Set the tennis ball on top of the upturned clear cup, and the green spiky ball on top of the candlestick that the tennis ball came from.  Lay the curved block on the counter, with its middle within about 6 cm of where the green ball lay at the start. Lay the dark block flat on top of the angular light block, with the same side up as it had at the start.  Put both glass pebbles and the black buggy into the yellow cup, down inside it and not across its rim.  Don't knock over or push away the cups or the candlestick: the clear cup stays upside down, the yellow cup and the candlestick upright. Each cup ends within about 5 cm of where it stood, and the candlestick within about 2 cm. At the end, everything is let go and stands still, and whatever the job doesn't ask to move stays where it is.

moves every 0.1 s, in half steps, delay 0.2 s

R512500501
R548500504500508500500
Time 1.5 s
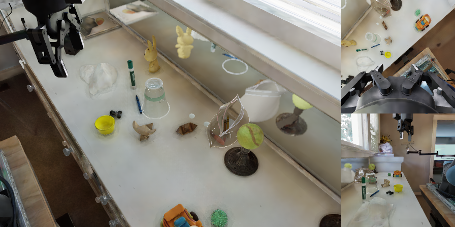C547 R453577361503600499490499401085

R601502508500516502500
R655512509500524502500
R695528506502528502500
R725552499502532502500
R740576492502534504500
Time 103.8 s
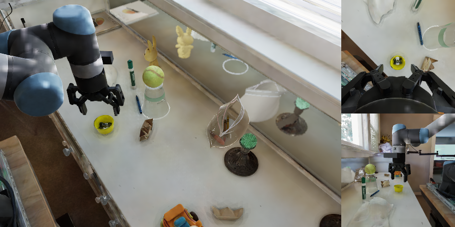C547 R452639383500600500600500496085

R504364502
R496362498
R494400497
R496450498
R500488498
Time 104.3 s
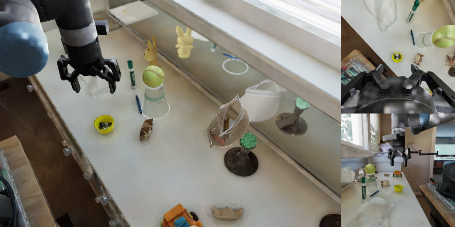C547 R452617383500600500600500496085

hold
hold
hold
hold
hold
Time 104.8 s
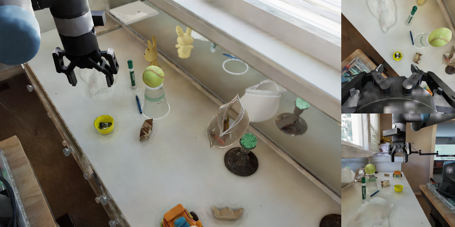C547 R452611383500600500600500496085

hold
hold
hold
hold
hold
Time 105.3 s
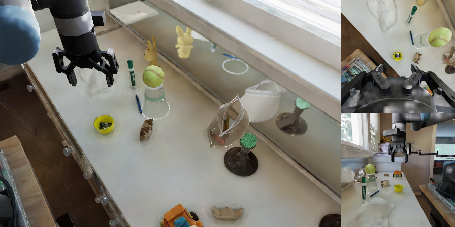C547 R452611383501600500600499496085

hold
hold
hold
hold
hold
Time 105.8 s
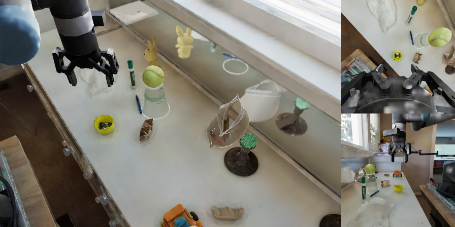C547 R452611383501600500600499496085

done
